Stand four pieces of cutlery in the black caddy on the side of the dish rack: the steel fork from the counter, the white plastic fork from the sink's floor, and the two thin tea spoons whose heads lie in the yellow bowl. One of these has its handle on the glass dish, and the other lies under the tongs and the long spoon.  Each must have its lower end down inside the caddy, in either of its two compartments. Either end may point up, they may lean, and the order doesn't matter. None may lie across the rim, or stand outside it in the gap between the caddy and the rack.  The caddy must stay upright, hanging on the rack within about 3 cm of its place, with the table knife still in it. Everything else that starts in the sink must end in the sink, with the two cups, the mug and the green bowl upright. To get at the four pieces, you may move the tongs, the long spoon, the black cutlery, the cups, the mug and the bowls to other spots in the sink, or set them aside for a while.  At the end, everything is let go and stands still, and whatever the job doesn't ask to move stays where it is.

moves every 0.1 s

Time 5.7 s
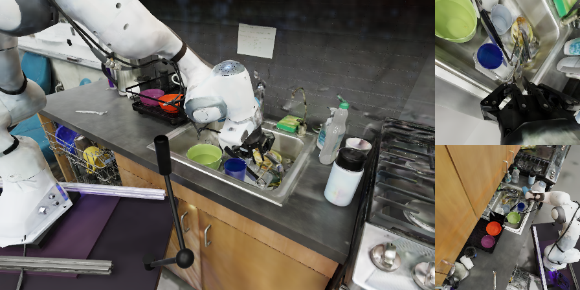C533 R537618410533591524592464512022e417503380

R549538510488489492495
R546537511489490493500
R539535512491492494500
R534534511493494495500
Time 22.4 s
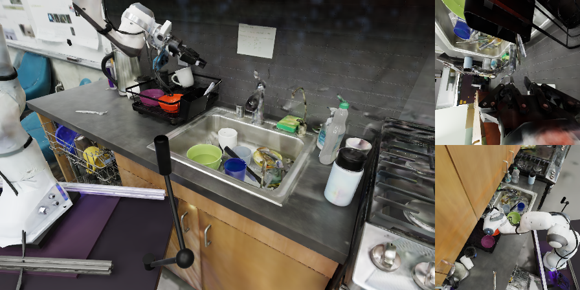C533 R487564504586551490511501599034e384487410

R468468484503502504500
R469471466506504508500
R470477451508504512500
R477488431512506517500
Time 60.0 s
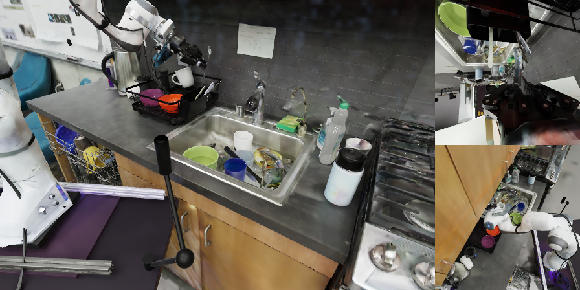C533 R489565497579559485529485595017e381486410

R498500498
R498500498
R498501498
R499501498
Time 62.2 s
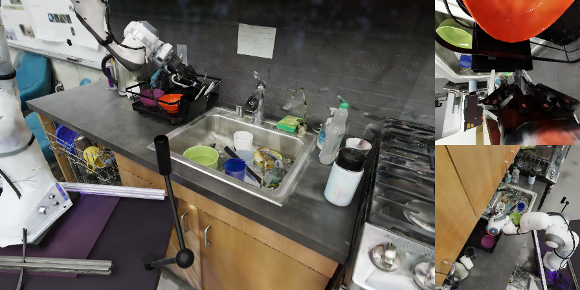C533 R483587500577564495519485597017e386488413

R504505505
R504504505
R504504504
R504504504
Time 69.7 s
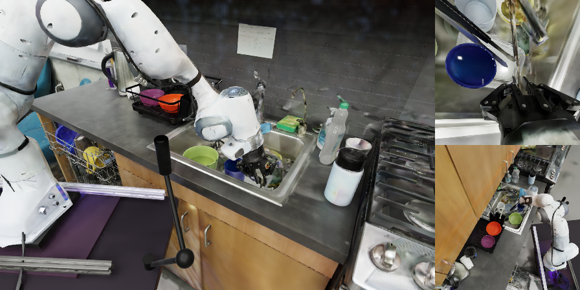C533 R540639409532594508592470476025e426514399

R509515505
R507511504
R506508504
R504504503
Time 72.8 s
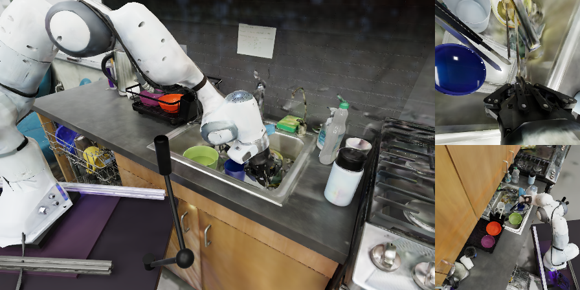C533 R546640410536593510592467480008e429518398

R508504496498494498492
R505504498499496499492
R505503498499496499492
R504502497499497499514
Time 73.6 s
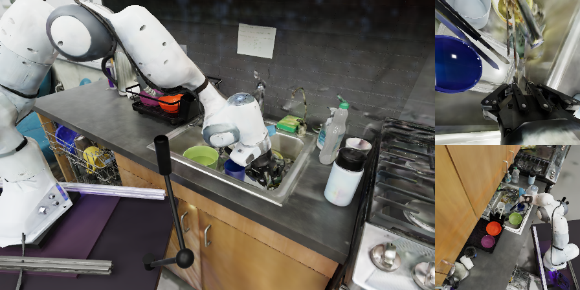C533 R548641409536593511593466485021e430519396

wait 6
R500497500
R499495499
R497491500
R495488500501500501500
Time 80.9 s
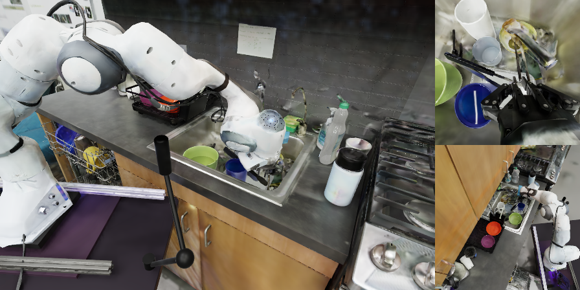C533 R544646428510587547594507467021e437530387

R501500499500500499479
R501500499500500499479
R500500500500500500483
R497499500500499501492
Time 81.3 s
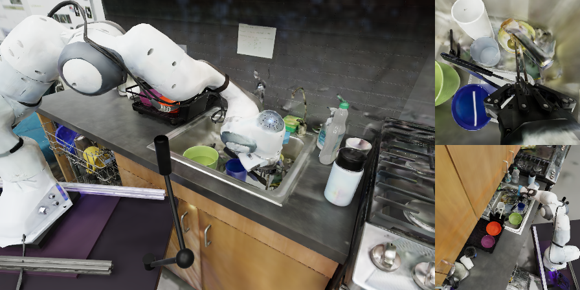C533 R545646428512587547594506466008e437530387

R497498500500499501493
R497498500500499501493
R497498500
R497498500
R497498500
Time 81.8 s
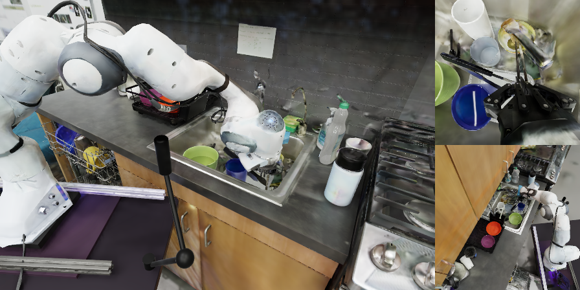C533 R545646428512587547594506466007e437530387

R497498500
R497498499
R498498499
R498498499
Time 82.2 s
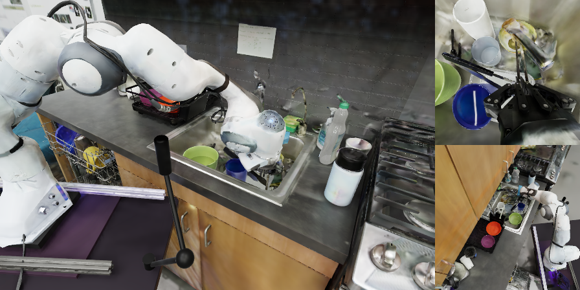C533 R545646428511587547594506467007e437530387

R499499499
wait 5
R499497497
R498496494499499500493
R496493488498498500493
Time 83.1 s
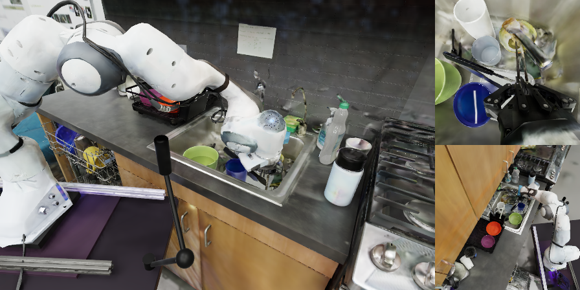C533 R545646427510588547594506467007e437530386

R495491484497497500493
R493487478496495500493
R491485474495494500493
R490481470494494500493
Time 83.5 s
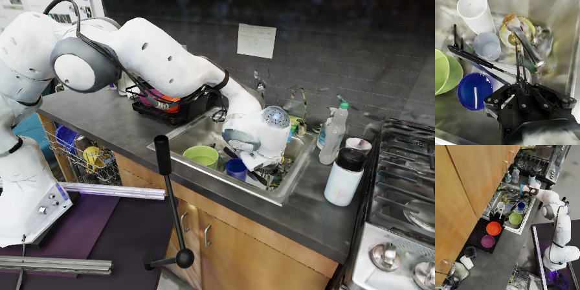C533 R544642421508589545595506470007e436527384

R489478468493493500493
R488474467492493500493
R487471467491494500493
R487467467491494500493
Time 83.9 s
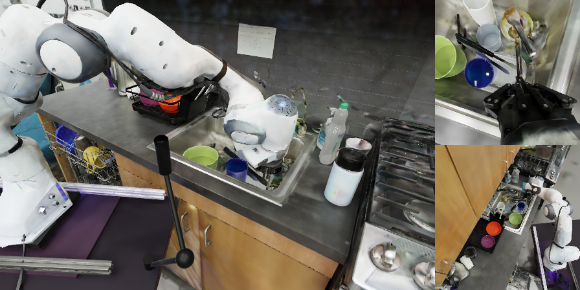C533 R543634411506592538597505475007e433522383

R487464466491495500493
R486461466492496500493
R486459466493496500493
R480454471494496499493
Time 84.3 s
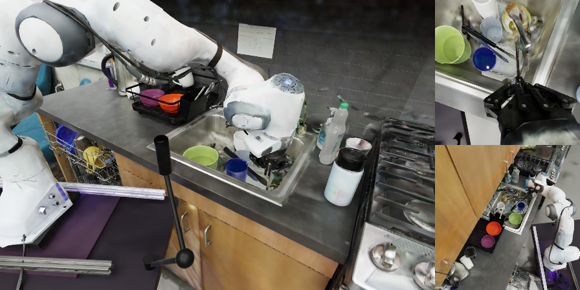C533 R542622401504595531597503478007e428515382

R475450476494495497493
R466444485493494495493
R458439492492492493493
R447436502490489491493
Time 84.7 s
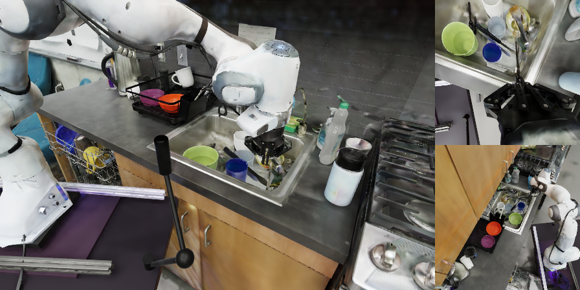C533 R536605396507597525598498482007e418503383

R440435509488486490493
R434438518486482491493
R431443524484479492493
R428450531482475495493
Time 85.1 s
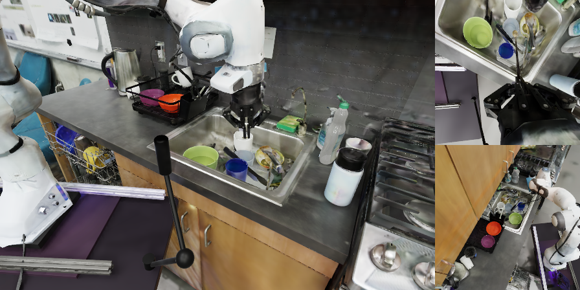C533 R520586400510599512599490499007e398489387

R426455536480473498493
R426459539479470501493
R427460540479469502493
R429461540478469503493
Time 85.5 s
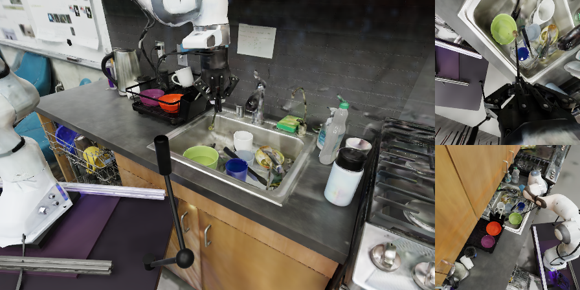C533 R499572412508599491596495529007e380483392

R431461540478468503493
R434462541479468503493
R437462542479468503493
R449465546483468500493
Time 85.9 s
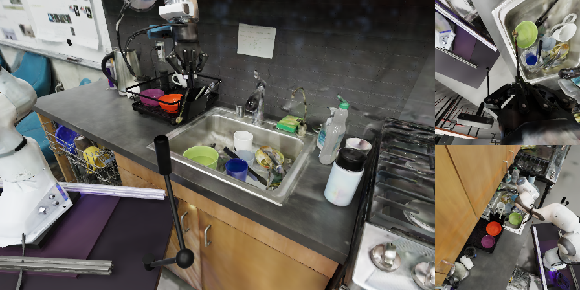C533 R479559426510595470583508555007e365481395

R460467550486468497493
R478472558492468493493
R491475564497469491493
R508479571503469487493
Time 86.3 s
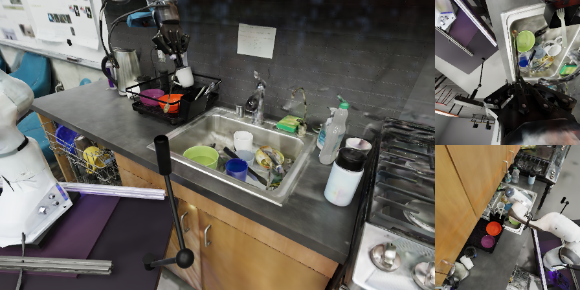C533 R471549443527590466566509575007e357481395

R521482577508469485493
R525485574509471485493
R524488568509474486493
R520492556507478489493
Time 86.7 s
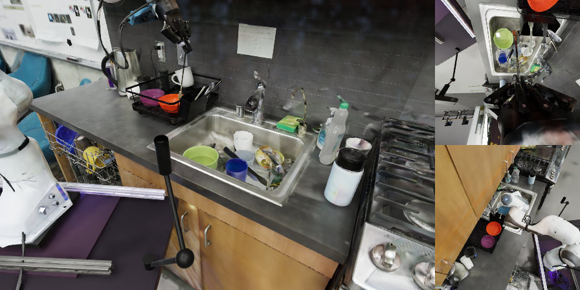C533 R477543463548586482546493589007e355481396

R516495547506482492493
R511499533504487496493
R507502523502491498493
R504502516502493499493
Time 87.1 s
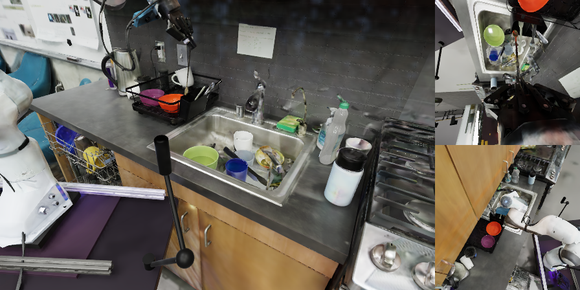C533 R480542469554584488538489592007e356481396

R503502514501493500493
R503502513502494500493
R503502513501494500493
R502503511501495500493
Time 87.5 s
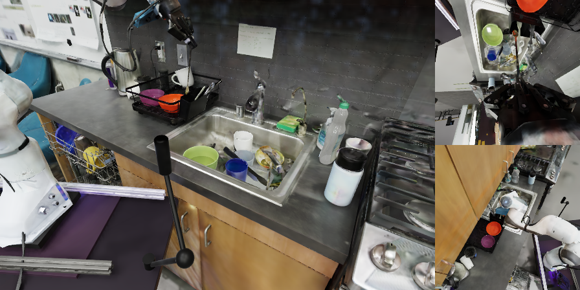C533 R481542471555583491534488593007e357481396

R501502507501497501493
R501501504
hold
hold
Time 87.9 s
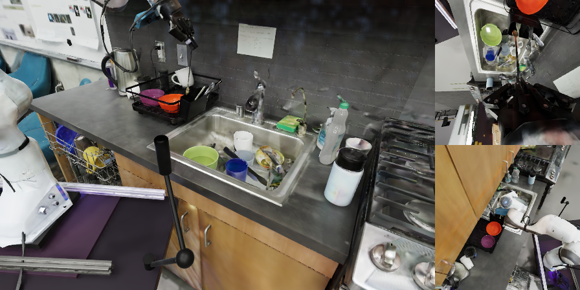C533 R481542472555583492532488594007e358481397

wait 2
R498501501501501500493
R497502502501502499493
R495509503500503499493
R493515504500504498493
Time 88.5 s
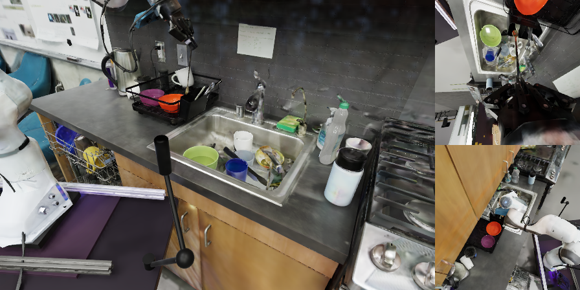C533 R480543473554584492533487594007e358481397

R492526505500504498493
R491534505499504497493
R492540505499503497493
R492542505499502497493
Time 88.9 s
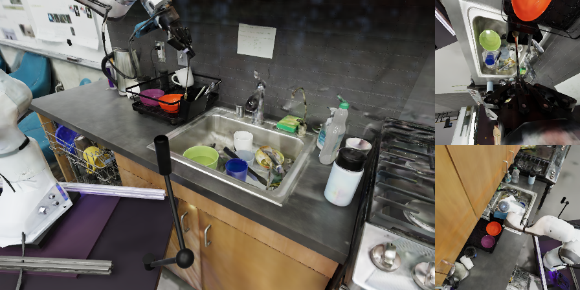C533 R478552476554584492534487593007e359481398

R494539503499502497493
R495535502500502497493
R496527500500502497493
R498521499500502497493
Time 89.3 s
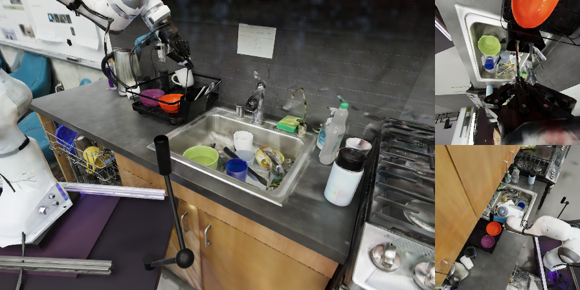C533 R476562478554584492534487593007e361481399

R499512497499502497493
R500507497499502497493
R501503497499502497493
R501502496499502497493
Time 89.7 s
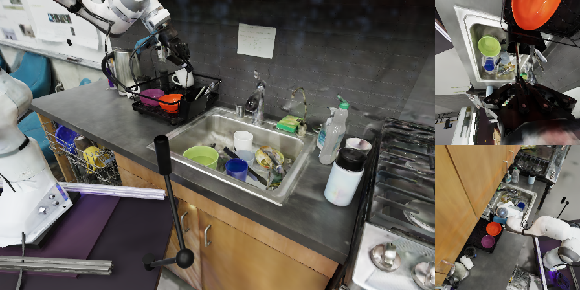C533 R475564478554584492535487593007e362481399

R501502496499502497493
R501502496499502497493
R500502496
R500502497
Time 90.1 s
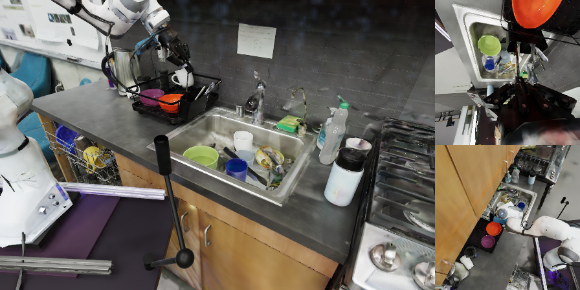C533 R476564478555583490536487593007e362481399

R500500498
hold
hold
hold
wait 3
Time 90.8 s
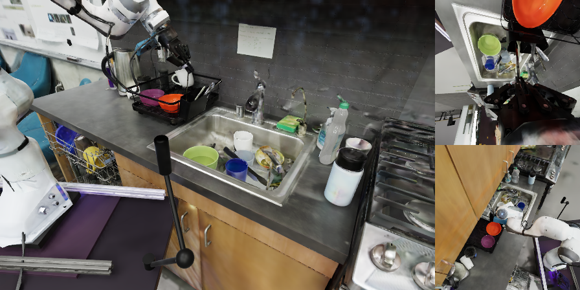C533 R476564477556582490536487592007e362481399

hold
R499500499500500500516
R499501499500500501516
R498499499500500501516
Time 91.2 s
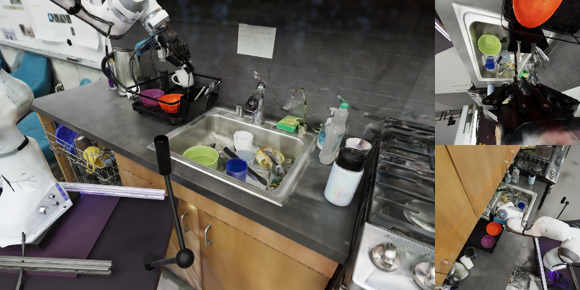C533 R476564477556582490536487592020e361481399

R497496500500500501507
R493489501500500501519
R490483501500500501518
R483473502500500501540
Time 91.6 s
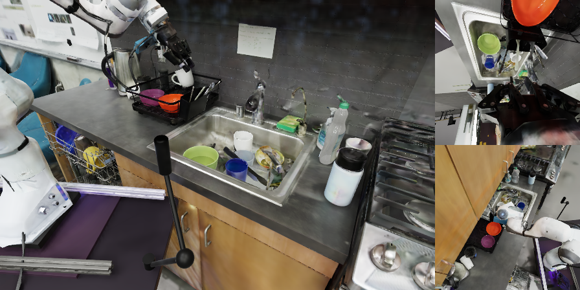C533 R475561477557581490536486592041e359481399

R478464502500499502533
R472457500499499503540
R470452498499500503533
R470455496499500503523
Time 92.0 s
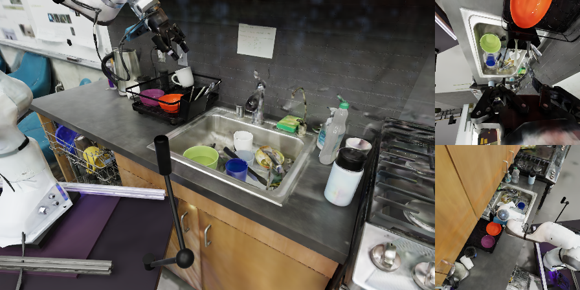C533 R469549477558581491536485592079e351482397

R472460494499499503513
R477471493499499504500
R481479493499499504500
R487489495499499505500
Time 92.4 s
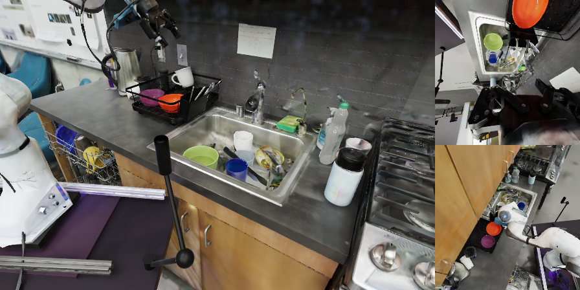C533 R463540475559580490536485592088e343483394

R492495498500499505500
R494500500500499505500
R495501501500499505500
R495502501500499505500
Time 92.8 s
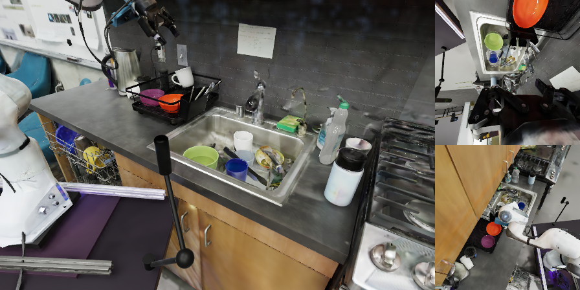C533 R462539475559580490536485592088e342483394

R495502501500499505500
R496501502500499505500
R498500502500499503500
R500499503
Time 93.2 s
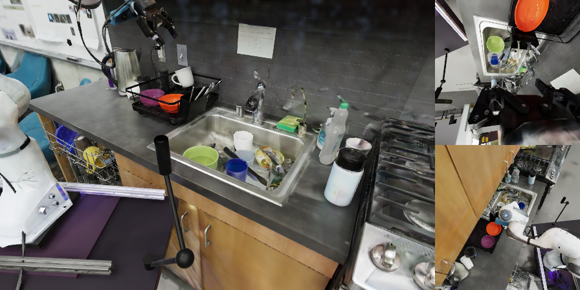C533 R461539474556582490536486592088e342483393

R501499503
R502500503
R502500502
R502500501
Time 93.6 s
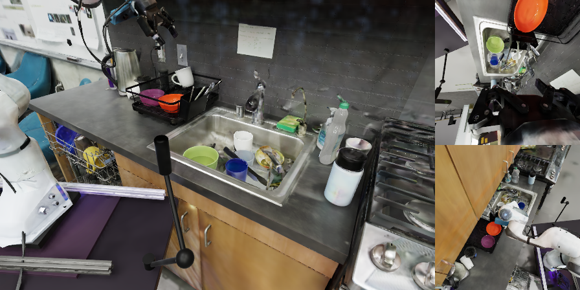C533 R461539475556582491536486592088e343483393

R501500500
hold
hold
hold
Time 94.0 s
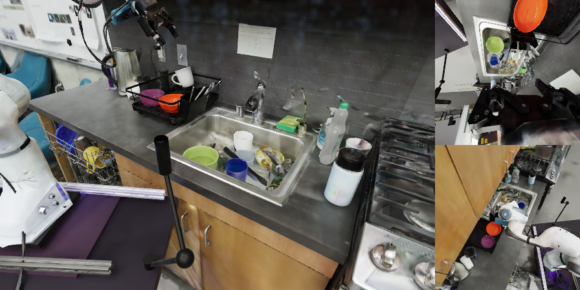C533 R461539475556583491536486592088e343483393

hold
hold
hold
hold
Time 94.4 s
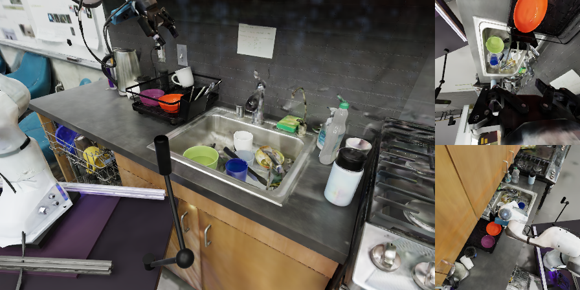C533 R461539475556583491536486592088e343483393

hold
hold
hold
hold
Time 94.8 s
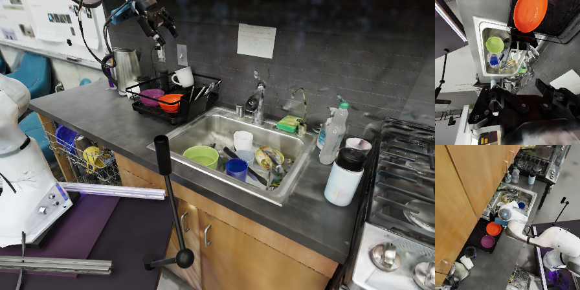C533 R461539475556583491536486592088e343483393

done
